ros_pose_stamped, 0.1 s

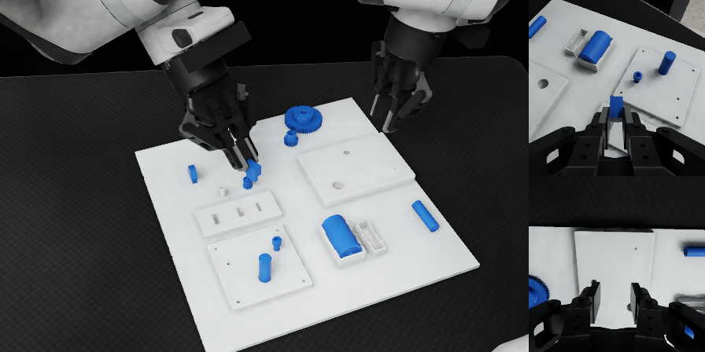R 565 -216 114, -6 16 -98, -95 -31 0, 28. L 498 -7 108, -47 -44 -76, -70 72 2, 11. Camera -119 -2 700, 70 -4 -72, -5 -100 0
right_pose: {position: {x: 0.5653, y: -0.2156, z: 0.1145}, orientation: {x: -0.807, y: 0.583, z: 0.072, w: 0.049}}
right_gripper: {position: 0.0284}
left_pose: {position: {x: 0.4977, y: -0.0071, z: 0.1076}, orientation: {x: 0.356, y: -0.869, z: 0.122, w: 0.321}}
left_gripper: {position: 0.0115}

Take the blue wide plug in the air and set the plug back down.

right_pose: {position: {x: 0.5459, y: -0.1719, z: 0.1211}, orientation: {x: -0.806, y: 0.585, z: 0.070, w: 0.049}}
right_gripper: {position: 0.0282}
left_pose: {position: {x: 0.4991, y: -0.0186, z: 0.1192}, orientation: {x: 0.465, y: -0.816, z: 0.167, w: 0.300}}
left_gripper: {position: 0.0005}
